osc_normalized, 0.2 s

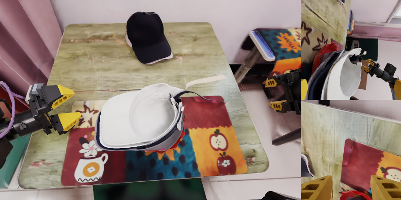R 288 -360 186, 46 8 -89, -87 -17 -46, 40. L 290 195 157, 51 -84 -18, 12 -13 98, 93. Camera 57 2 556, 52 -5 -85, -5 -100 2

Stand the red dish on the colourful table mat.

[0.000, 0.000, 0.000, 0.000, 0.000, 0.000, 0.14, 0.053, 0.021, 0.072, 0.025, 0.016, 0.060, -1.00]
